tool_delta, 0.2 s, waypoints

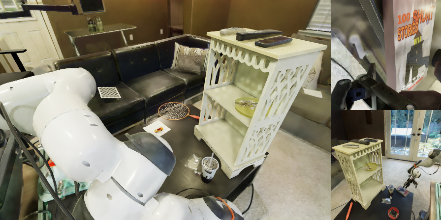R 185 881 321, 1 72 69, -12 -69 72, 83. Camera 912, -1 59 81, 100 2 0

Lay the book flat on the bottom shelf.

R501507522499507494499
